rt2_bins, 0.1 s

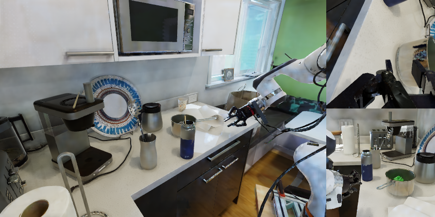R 348 -403 122, 71 48 -51, 61 -6 79, 34. Camera 324 543 550, 41 -84 -36, -90 -43 -1

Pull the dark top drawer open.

0 124 125 123 131 127 125 155
